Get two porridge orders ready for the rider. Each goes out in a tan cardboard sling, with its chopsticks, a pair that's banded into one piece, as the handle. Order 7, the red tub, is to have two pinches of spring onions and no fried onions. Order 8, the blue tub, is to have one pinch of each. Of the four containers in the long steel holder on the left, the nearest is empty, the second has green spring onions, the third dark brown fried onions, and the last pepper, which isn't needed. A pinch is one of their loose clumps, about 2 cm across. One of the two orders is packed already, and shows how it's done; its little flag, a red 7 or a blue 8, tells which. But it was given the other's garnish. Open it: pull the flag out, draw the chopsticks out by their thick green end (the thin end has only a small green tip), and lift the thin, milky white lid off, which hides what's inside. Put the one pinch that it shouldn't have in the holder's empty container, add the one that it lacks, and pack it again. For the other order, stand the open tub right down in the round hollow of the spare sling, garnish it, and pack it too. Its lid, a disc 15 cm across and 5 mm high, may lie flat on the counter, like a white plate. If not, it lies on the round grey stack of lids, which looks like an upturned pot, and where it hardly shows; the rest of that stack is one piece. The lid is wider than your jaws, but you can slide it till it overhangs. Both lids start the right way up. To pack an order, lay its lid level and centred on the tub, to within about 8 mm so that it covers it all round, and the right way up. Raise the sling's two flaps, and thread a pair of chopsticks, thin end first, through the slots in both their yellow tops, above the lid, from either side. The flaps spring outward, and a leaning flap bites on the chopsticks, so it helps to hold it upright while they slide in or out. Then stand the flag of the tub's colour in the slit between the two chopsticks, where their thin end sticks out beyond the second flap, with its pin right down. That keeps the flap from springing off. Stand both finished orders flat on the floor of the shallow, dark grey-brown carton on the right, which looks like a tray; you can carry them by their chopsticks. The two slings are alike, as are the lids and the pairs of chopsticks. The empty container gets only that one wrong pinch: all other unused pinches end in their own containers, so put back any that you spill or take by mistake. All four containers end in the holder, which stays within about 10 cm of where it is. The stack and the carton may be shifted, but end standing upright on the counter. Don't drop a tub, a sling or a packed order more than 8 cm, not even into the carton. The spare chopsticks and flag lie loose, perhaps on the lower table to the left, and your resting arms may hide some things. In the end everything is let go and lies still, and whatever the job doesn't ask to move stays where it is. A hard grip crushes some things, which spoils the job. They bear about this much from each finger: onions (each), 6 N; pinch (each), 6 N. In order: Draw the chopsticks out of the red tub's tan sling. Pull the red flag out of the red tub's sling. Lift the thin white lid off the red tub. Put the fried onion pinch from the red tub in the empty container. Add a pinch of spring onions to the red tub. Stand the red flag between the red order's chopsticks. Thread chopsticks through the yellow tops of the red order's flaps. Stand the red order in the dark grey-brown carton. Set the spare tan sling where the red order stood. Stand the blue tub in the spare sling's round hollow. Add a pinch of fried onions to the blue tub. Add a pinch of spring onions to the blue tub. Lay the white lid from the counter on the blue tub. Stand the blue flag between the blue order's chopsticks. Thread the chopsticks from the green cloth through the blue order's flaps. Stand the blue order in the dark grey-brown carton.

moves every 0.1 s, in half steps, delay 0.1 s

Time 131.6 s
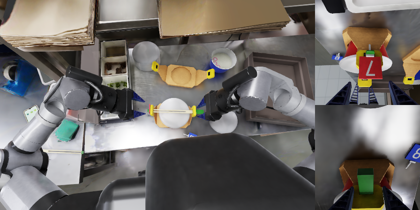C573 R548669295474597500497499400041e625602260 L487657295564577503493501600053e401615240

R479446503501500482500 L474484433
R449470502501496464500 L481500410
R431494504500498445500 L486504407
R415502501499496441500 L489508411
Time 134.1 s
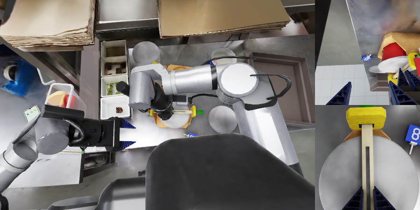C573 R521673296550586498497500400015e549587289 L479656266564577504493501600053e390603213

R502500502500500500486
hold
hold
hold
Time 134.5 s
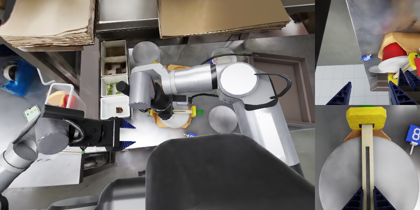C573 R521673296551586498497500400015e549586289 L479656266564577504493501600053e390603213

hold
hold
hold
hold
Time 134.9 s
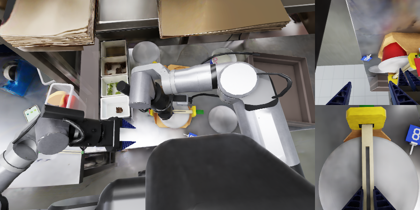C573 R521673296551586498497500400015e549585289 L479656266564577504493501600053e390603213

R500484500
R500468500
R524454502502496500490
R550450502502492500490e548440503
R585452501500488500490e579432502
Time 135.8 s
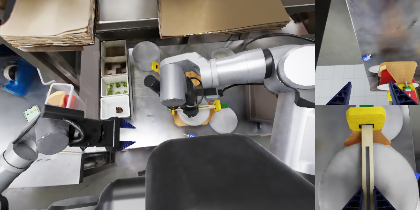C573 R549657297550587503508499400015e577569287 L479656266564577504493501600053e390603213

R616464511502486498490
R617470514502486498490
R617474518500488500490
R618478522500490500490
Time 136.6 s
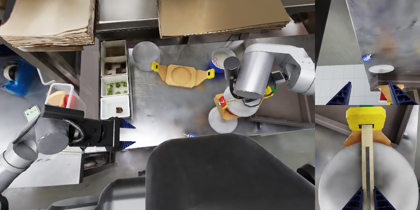C573 R595648305549586513526499403015e615564266 L479656266564577504493501600053e390603213

R617488532500492500490
R615490540500496500490
R614492546502498500490
R614496552
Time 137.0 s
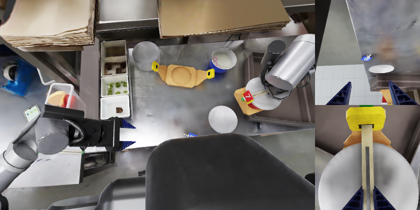C573 R621646314548587516533499406015e625566254 L479656266564577504493501600053e390603213

R613498554502500500490
R610500561
R608502563
R593504556e491526535
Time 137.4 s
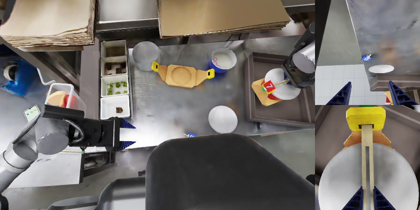C573 R641646324547587517534500406015e626568253 L479656266564577504493501600053e390603213

R582502549e488528537
R557502537
R540500528
R518498515
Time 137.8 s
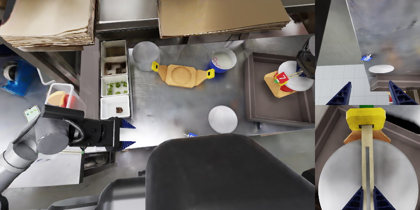C573 R657647333547587516533499406015e624572259 L479656266564577504493501600053e390603213

R505498507
hold
R497498504
R497498504
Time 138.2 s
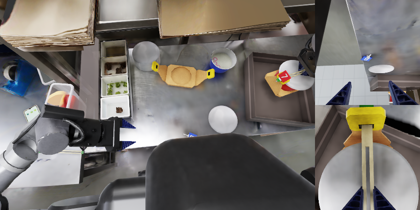C573 R657647334548586516533500405015e623572260 L479656266564577504493501600053e390603213

R497498504
hold
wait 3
R499518496
R498538490
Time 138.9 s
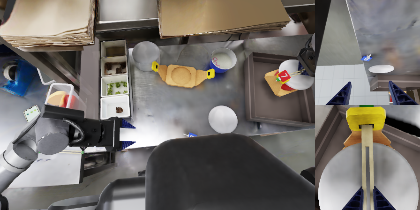C573 R657647334547586517533500406015e623573261 L479656266564577504493501600053e390603213

R500550498
R502550510
R497550518
R500548516
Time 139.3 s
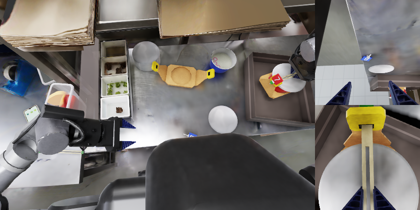C573 R656657335547586517533500406015e623575263 L479656266564577504493501600053e390603213

R501546518
R501544522
R500534528
R499526532
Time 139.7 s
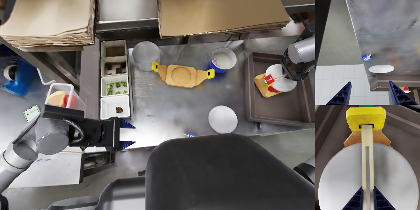C573 R655667341547587516533500406015e618582270 L479656266564577504493501600053e390603213

R501516536
R501512536
R501512531
R500516524
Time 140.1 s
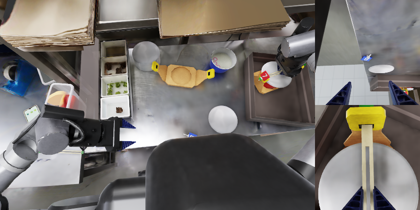C573 R655670348547587517534500406015e612587276 L479656266564577504493501600053e390603213

R504516513
R503516505
R504508499
R500506498
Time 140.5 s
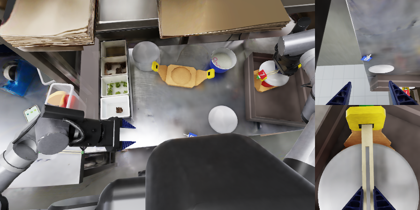C573 R655672350548586517533500406015e608591279 L479656266564577504493501600053e390603213

R498506498
R498504498
R498504498
R498504498
R500504498
R500504498
R498504498498502500522
R498504498498502500522
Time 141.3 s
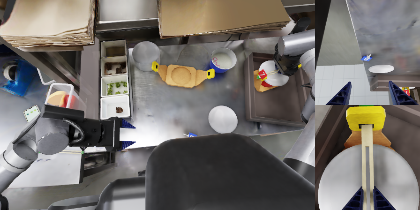C573 R655673350548586516532500405018e608591279 L479656266564577504493501600053e390603213

R500500498500500500518
R504494501
R499478494
R496460487
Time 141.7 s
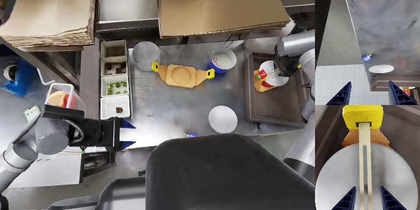C573 R655673349548586516532500405035e609590278 L479656266564577504493501600053e390603213

R479454466500502488500
R457462449501504478500
R423458460500502462500
R414444477498508447500
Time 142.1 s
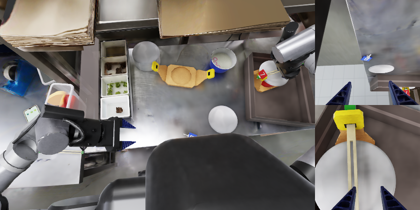C573 R651664341560579514527497404035e614581274 L479656266564577504493501600053e390603213

R393446496504508450500e440518552
R400452495509510457500e436530549
R392480492517508480500
R389494497525506496500
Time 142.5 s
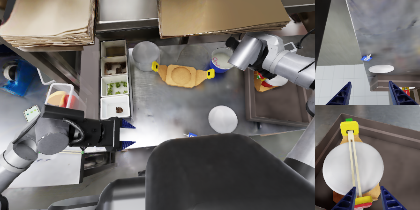C573 R628654338583554511516496401035e603582282 L479656266564577504493501600053e390603213

R391506502530504513500
R388520503535502525500
R391524502536502530496
R391526502536500532500
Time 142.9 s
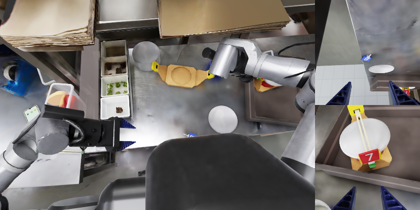C573 R606657338576561522510522403034e599583284 L479656266564577504493501600053e390603213

R391528500531500533500e491492503
R391530500527500534500e489494504
R391528502519498535500
R391530502512498538500
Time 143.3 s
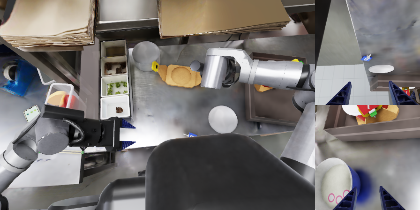C573 R584663339559572535501543410032e598583285 L479656266564577504493501600053e390603213

R393534500502500543500
R393538498495498544500
R395538500487498547500
R395540498478496549500
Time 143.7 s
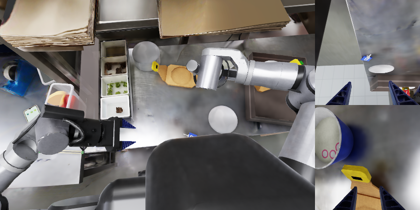C573 R561671338533589532490537408032e597587286 L479656266564577504493501600053e390603213

R398536503474496551500e502544500
R401538501470494552500e493556503
R411536501470496548500
R422532504475498543500
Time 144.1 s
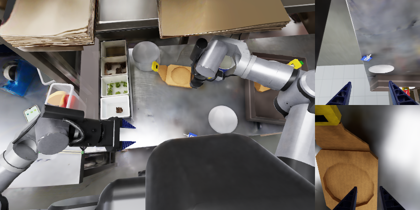C573 R540679337497599513486512402032e595594286 L479656266564577504493501600053e390603213

R443524505481498532500
R461518504487500522500
R481506503494500511500
R496502501
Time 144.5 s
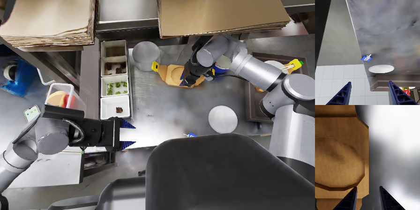C573 R531683338480598503487500401032e592601287 L479656266564577504493501600053e390603213

hold
hold
R502516502
R501532504500502500500
R504540501
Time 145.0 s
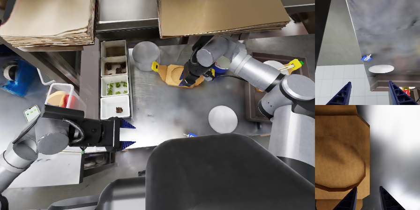C573 R531685338480598503487500401032e591602287 L479656266564577504493501600053e390603213

R504538501
R502532500
R502526500
R502514500500502500468
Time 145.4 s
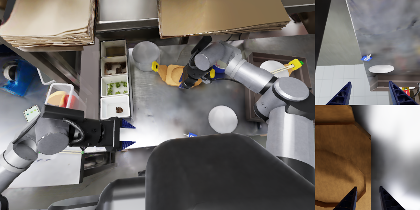C573 R531692338480598503486500401032e590605287 L479656266564577504493501600053e390603213

R502506500500502500468
R500500500500500500482
R500500500500500498495
R500500500500500498495
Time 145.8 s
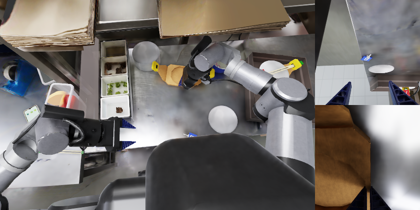C573 R531693338480598503485500401006e589606287 L479656266564577504493501600053e390603213

R500500500500500500495
hold
hold
hold
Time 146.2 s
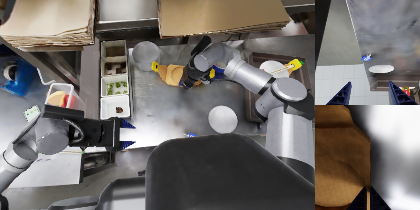C573 R531693338480598503485500401006e590606287 L479656266564577504493501600053e390603213

hold
R510494487
R518490476
R523484469
R521482467
R512478449500492500495
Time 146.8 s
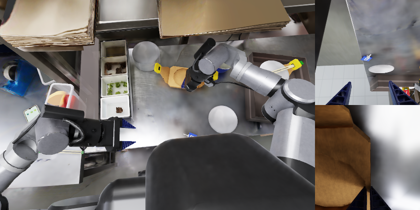C573 R535690334480598503485500401006e596604285 L479656266564577504493501600053e390603213

R499474429500486500495
R483480409500476500495
R475488397500472500495
R470494390500472500495
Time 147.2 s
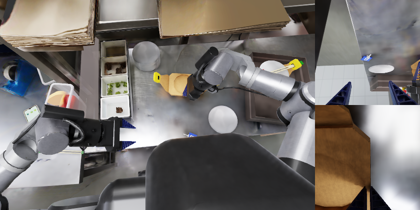C573 R534686316480598500498500400006e604601281 L479656266564577504493501600053e390603213

R470496392500470500495e516512486
R472500391500470502495e512520488
R472502391500472502495
R479506396500476500495
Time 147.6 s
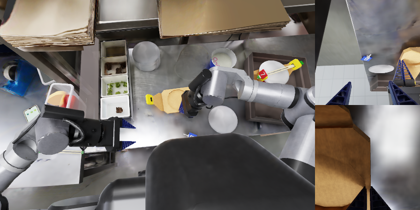C573 R528686295480598497518500402006e607602279 L479656266564577504493501600053e390603213

R487510399500476500495
R492516420498482500495
R495518443498486500495
R496524471500492500495e499528492
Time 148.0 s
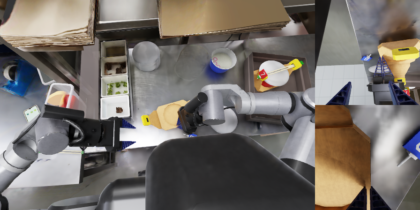C573 R526689279481598494531500405006e608605278 L479656266564577504493501600053e390603213

R498526488e501530492
R498516498
R500504502
hold
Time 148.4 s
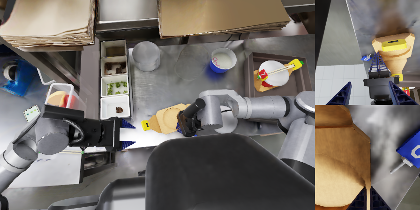C573 R526692277481598494532500405006e607608277 L479656266564577504493501600053e390603213

hold
hold
R498498500500500502525
R498500500500500500525
R500500500500500500518
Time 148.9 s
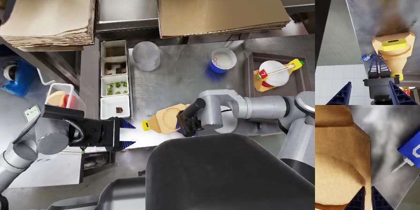C573 R526692277481598494532500405027e608608277 L479656266564577504493501600053e390603213

hold
R502474502
R504448503
R522432532507496493500
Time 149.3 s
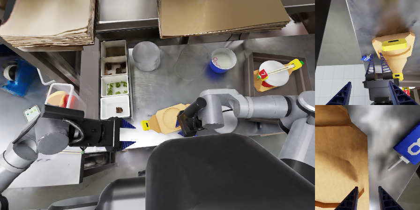C573 R527687277481598493532499405029e608605277 L479656266564577504493501600053e390603213

R544432555510492485500
R557434575515488484500
R562438582517488482500
R566444585517490480500
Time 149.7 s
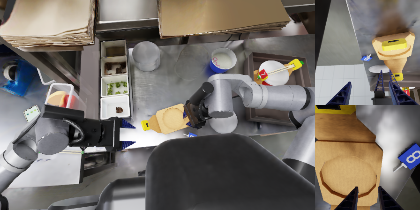C573 R538674290493600500540503408029e610595277 L479656266564577504493501600053e390603213

R568450585517492482500e507474495
R574462586517494482500e511484492
R576474586517494480500
R580488585519494481500
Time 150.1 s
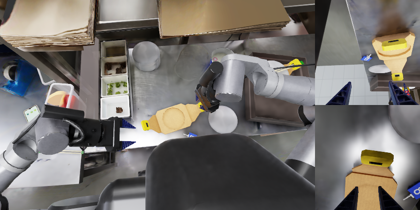C573 R553667307506599512547508412029e612590276 L479656266564577504493501600053e390603213

R582496585521496481500
R583504583521498481500
R581510581519498483500
R583516581517498484500
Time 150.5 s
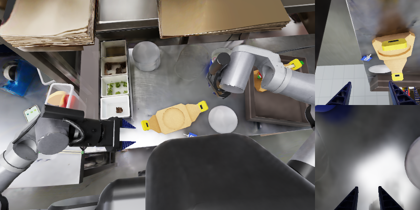C573 R569666326519594528551515416029e614589274 L479656266564577504493501600053e390603213

R583518581516498486500
R581520583516498488500e509524491
R581524583514498488500e505530495
R568524575511498492500
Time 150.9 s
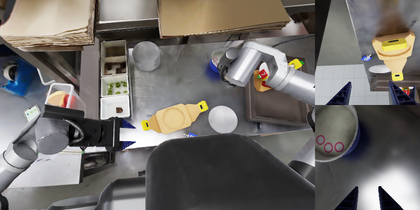C573 R586670343526588540556520419029e616591273 L479656266564577504493501600053e390603213

R561522568509498493500
R547518550507498495500
R535514536505500495500
R516508517
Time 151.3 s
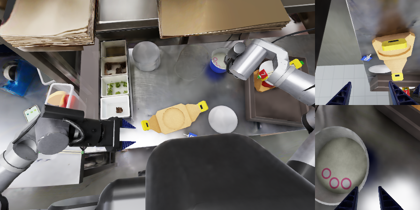C573 R596673355529584545558522422029e615594273 L479656266564577504493501600053e390603213

R503504505
hold
hold
R509516509
R516530517
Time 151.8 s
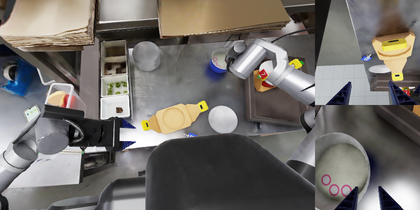C573 R596674356529584546558523422029e614595274 L479656266564577504493501600053e390603213

R520536515
R516534515
R514532516
R512532514
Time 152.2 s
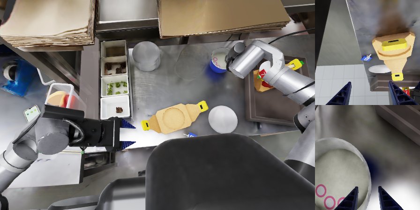C573 R600681360529584546558522422029e613598275 L479656266564577504493501600053e390603213

R507518507500500500471
R504506501500500500471
R502500500500500500484
hold
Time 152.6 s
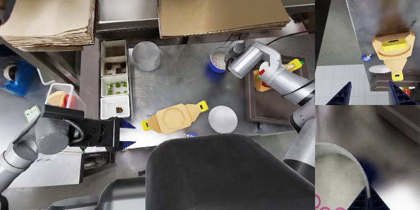C573 R600683361529584546558523422004e612600276 L479656266564577504493501600053e390603213

hold
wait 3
R495484493500496500497 L495502521509508509500
R488468488500492500497 L488504541517516521500
R452466472502474500497 L482502568525522532496
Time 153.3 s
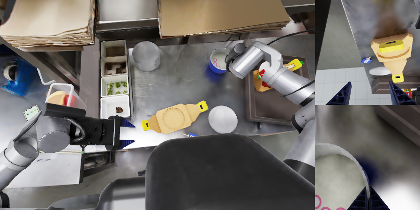C573 R600681359529584545560521423004e614598274 L478656270558581505499495600053e391604219

R417468457502458502497 L480504582531528539500
R402476441500452502497 L478502592533532539494
R404478437500452502497 L476504591533532539500
R402476437502454502497 L470506591533532539494
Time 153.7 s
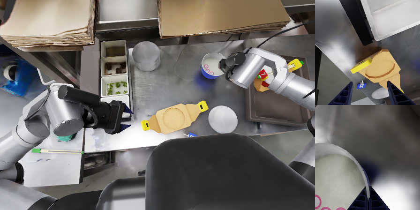C573 R584675348513584552581522445004e619594269 L472658288535593515525475594047e396604236

R404474437502458502497e515496482 L466508588530536541500
R402470437502460500497e510502489 L460510589528536541495
R406468437502464502497 L458510591529536539500
R407470435502466502497 L456512590527536538495
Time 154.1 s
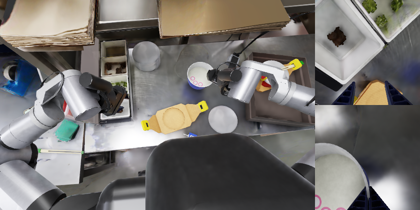C573 R565671335498584554593522469004e621592267 L464660307513594530557468576041e402604248

R409472436502466500497 L456514588527536538500
R409484430502460502497 L458514591527538538495
R415494422502456502497 L460516591525538538500
R428514412500454500497 L464520594521540537500e521522519
